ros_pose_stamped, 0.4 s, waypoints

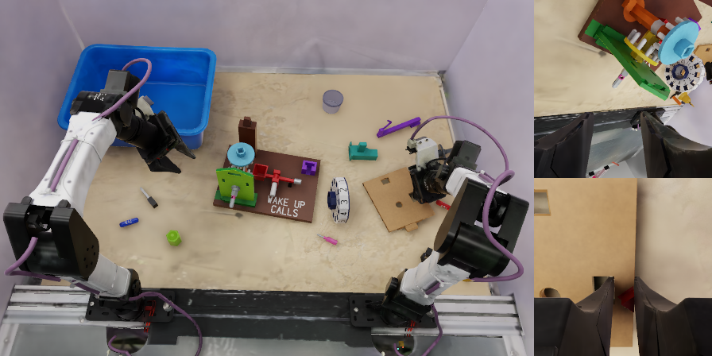R 312 -420 22, 49 10 -87, 36 -93 9, 17. L 288 189 206, 22 -45 -87, 49 -72 50, 44. Camera -158 -1 963, 47 0 -88, 2 -100 2
right_pose: {position: {x: 0.3121, y: -0.4201, z: 0.0223}, orientation: {x: -0.947, y: -0.191, z: -0.258, w: 0.003}}
right_gripper: {position: 0.0169}
left_pose: {position: {x: 0.2883, y: 0.1889, z: 0.2059}, orientation: {x: 0.926, y: 0.273, z: 0.041, w: 0.256}}
left_gripper: {position: 0.0437}

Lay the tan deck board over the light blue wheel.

right_pose: {position: {x: 0.3135, y: -0.4207, z: 0.0527}, orientation: {x: -0.946, y: -0.191, z: -0.263, w: 0.000}}
right_gripper: {position: 0.0026}
left_pose: {position: {x: 0.2886, y: 0.1890, z: 0.2058}, orientation: {x: 0.926, y: 0.274, z: 0.042, w: 0.255}}
left_gripper: {position: 0.0440}
